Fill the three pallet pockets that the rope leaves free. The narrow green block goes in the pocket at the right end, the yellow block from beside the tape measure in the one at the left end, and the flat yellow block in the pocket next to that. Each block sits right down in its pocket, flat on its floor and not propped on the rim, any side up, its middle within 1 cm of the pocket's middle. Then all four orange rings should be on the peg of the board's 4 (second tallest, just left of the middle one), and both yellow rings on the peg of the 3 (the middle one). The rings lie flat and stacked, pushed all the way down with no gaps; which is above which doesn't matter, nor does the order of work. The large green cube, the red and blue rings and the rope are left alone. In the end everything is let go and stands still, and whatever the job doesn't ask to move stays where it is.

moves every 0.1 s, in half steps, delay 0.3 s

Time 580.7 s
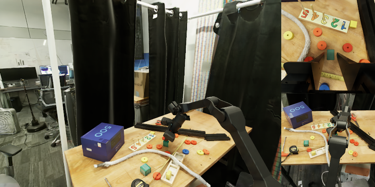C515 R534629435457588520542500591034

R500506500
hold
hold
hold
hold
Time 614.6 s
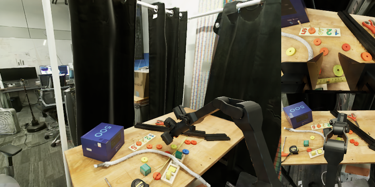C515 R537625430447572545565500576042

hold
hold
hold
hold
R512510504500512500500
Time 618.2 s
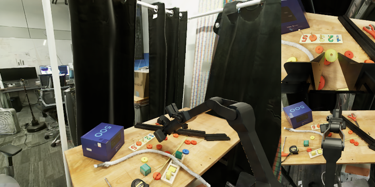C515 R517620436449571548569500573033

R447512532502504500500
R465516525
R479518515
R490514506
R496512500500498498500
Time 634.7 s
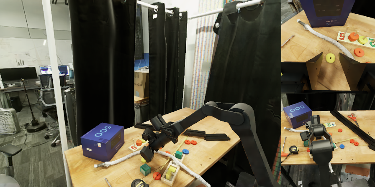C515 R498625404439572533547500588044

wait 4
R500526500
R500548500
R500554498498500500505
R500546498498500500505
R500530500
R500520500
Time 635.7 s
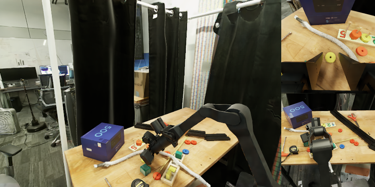C515 R499632404439572533548500588045

R500508500
hold
hold
hold
hold
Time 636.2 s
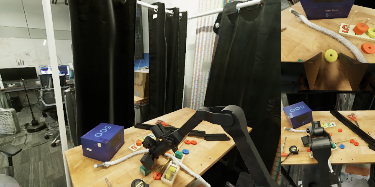C515 R499636404439572533548500588049

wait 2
R500502500500500500478
R500500502500500500478
R500500500500500500490
R498500500500500500495
R500500500500500500495
R500498500500500500494
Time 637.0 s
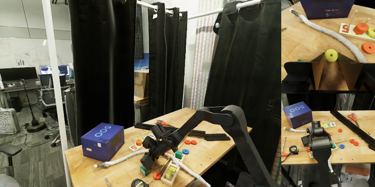C515 R499637404439572533548500588032

R502472500500500500504
R500440500
R505424530500506500500
R510428558500512500500
R518450597502520500500
R521470621502524502500
R523482629500526502500
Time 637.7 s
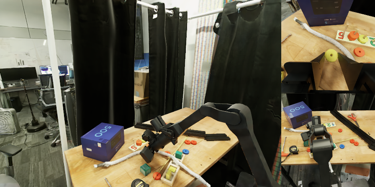C515 R499624409440572535550500586032

R521484623500526500500
R502494594500520500500
R485504571500516500500
R476512543500508500500
R479516525
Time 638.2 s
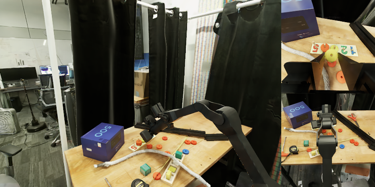C515 R504620438449571548567499574032

R486514507
R494512502500498500500
R498508498
R500506500
R500504500
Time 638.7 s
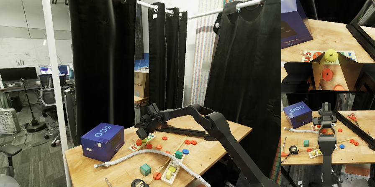C515 R499624444450572548569500572032

hold
hold
hold
hold
hold
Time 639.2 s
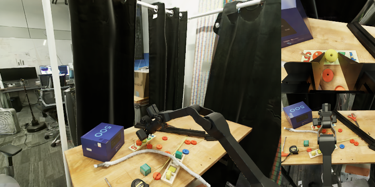C515 R499625444450572548569500572032

hold
R500506500500498500500
R498508500
R498508498
R498508498
R500508498500498500500
R500506500
R500508500
R500508498
R500504498
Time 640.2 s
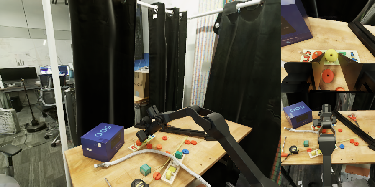C515 R498626444449571548568500573032

hold
hold
hold
hold
hold
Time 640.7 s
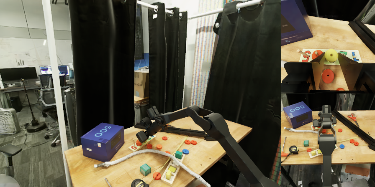C515 R499627443449572547568500573032

hold
hold
R498504500
R500506502
R500504502500498500514
R500502502500500500513
R500500502500500500508
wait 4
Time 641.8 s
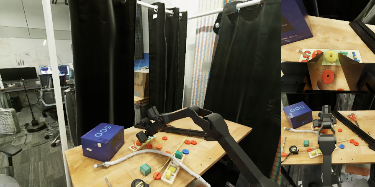C515 R498628444449572547567500574043

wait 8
R513488487
R527478473
R548476462
R560478458
R576494461500502500500
R588510466
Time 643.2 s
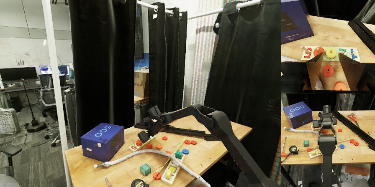C515 R503625439449572547568500574043

R577516475
R561514481500502498500
R530506489
R510502496
hold
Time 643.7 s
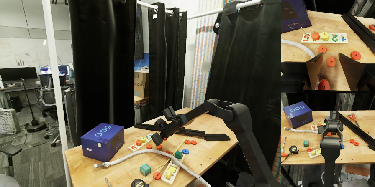C515 R521625432450572548569500573043

hold
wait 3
R500524500500500500505
R500548502498500500505
R498556500
R498546500
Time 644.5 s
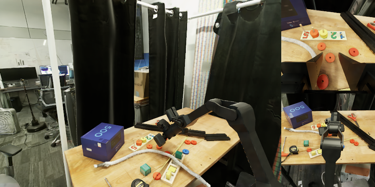C515 R522626431450572548569499573045

R500528500
R502522498
R500510498
hold
hold
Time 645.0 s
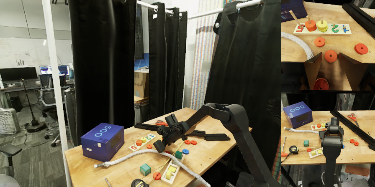C515 R522636431450572548569500573048

hold
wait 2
R500502500500500500478
R498498500500500500478
R500500500500500500491
R500500500500500500495
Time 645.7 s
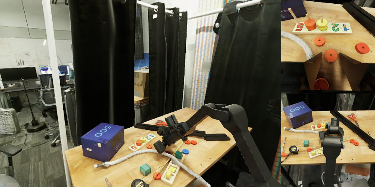C515 R523636431450572548569500573036

R500500500500500500495
R500500500500500500494
R500470500500500500504
R500438500
R470422503
R440422503
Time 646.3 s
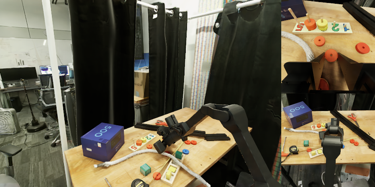C515 R523635431450573547569500573032

R402442500
R384458503502500502500
R397480514
R419492519502504500500
R451502526
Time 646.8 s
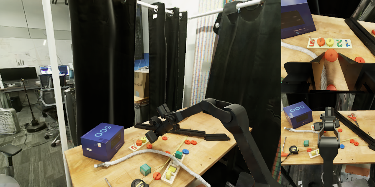C515 R505619432450572548568500573032

R467508527500506500500
R481510513500500502500
R492512502
R498510498500496500500
R498510498
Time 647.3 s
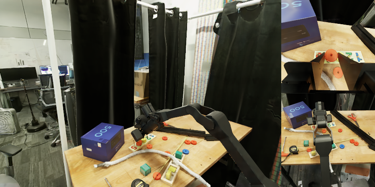C515 R492620437450572549570500571032

hold
hold
hold
hold
hold
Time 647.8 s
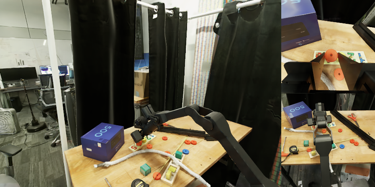C515 R492622436450572548569500572032

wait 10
R500502500
R496508498498498500500
R498508498
R500508500
R500506500
R498508498500498498500
R498508498
R500508498
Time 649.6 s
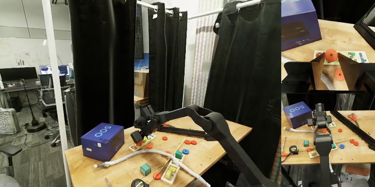C515 R492623436449572548569500573032

R502506498
hold
hold
hold
hold
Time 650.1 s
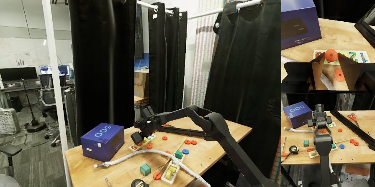C515 R492625436450572547568500573032

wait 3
R498506500
R500512502
R498516500
R500520502
R498512500500500500514
R500504500500500500513
R500500498500500500508
hold
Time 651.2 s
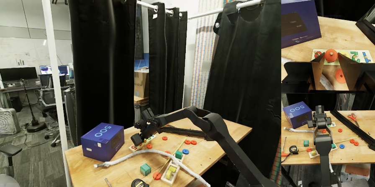C515 R492628436449572547568500573036

hold
hold
hold
hold
hold
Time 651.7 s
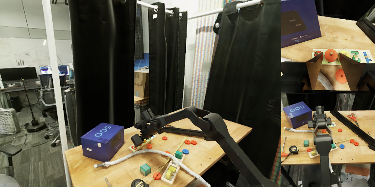C515 R492628436449572547568500573043

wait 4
R515488487
R529478473
R539478472500508500500
R547482478500516502500
R540494490498536502500
R536500503498552502500
R532506511500558502500
R533510513500556502500
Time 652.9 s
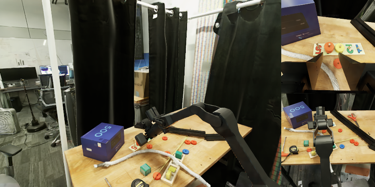C515 R501623431455572552576500565043

R528510511498546500500
R522510509498536500500
R512504504500520500500
R502504502500506500500
hold
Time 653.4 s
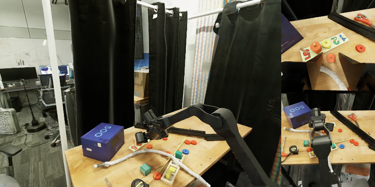C515 R507625433481572567596500528043

hold
hold
hold
hold
hold
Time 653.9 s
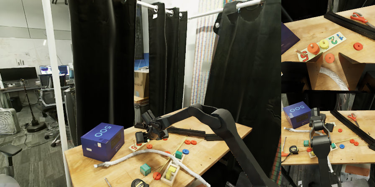C515 R508625433483572567597500525043

R500524500
R500548502
R500556500
R498544500
R498526500
R500518498
R502508500
hold
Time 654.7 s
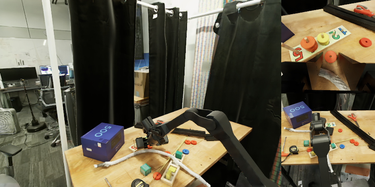C515 R508636434483572567597500525043

hold
hold
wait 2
R498498500500502502483
R498500500500502502483
R500500500500500500492
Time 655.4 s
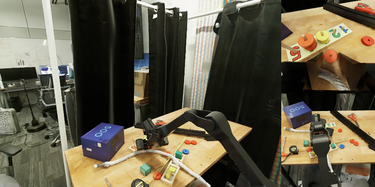C515 R508637433483572567597500525039

R500500500500500500494
R500500500500500500494
R500500500500500500494
R502472500500500500504
R500442500
R490430500500490500500
R480432497502480500500
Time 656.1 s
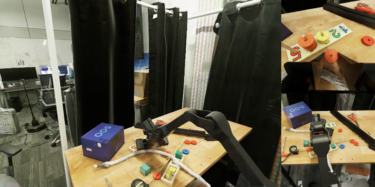C515 R508636433483572567597500524033

R472452497502456500500
R464466495502438498500
R466478497502434498500
R466482499502438498500
R460490508502462500500
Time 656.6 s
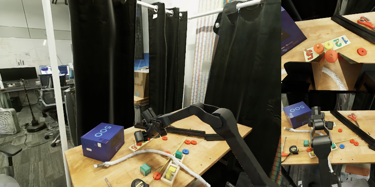C515 R503621433466572560587500549033

R455496518500484500500
R463504520
R475508517
R490510510
R494512502
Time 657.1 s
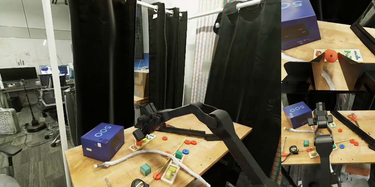C515 R493619435450572549569499572033

R496508498500498500500
R496510496
R500506498
hold
hold
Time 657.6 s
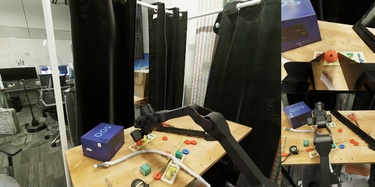C515 R492622436450572548569499572033

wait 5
R498504500
R500508500
R498508500
R500508500
R500506500500498500500
R500508498
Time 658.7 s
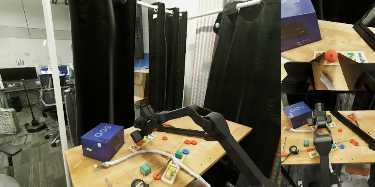C515 R492623436450572548569499572033

R498508498
R500508500
R500504500
hold
hold
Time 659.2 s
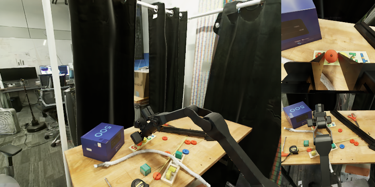C515 R491625436449572548568499573033

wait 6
R500502500
R502504502
R500504502500500502514
R500502502500500500512
R500498500500500500508
hold
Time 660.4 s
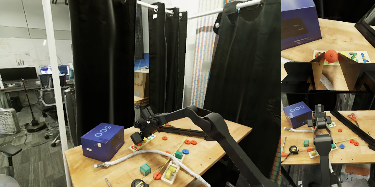C515 R491625436449572548568499573036

hold
hold
hold
hold
hold
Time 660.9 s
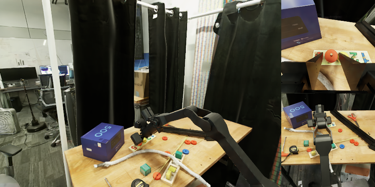C515 R491625436449572548568500573044

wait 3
R515488487
R529480473
R542466460
R546460454
R550446446500500500520
R553436440500500500520
R553430438500500500523
R553432440500500500511
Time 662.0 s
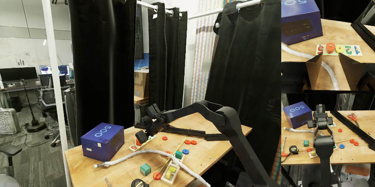C515 R502614425449571548569500573061

R542448452500498500516
R534460463500498500506
R519482481500500500505
R504494492
hold
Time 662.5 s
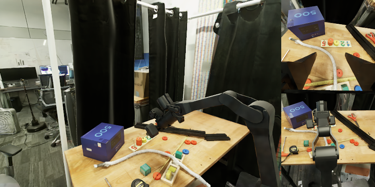C515 R512600414449571548568500573087

hold
hold
hold
hold
hold
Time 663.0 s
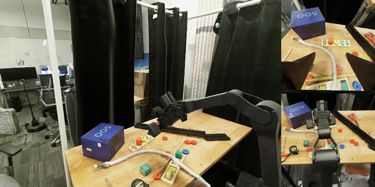C515 R513599413449571548568500573086

hold
hold
hold
hold
hold
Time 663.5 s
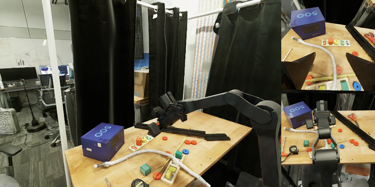C515 R513599413449571548568500573086

hold
hold
hold
hold
hold
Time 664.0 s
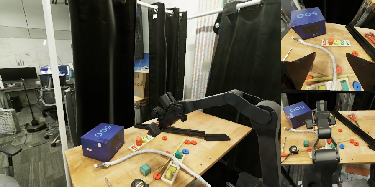C515 R513599413449571548568500573086

done
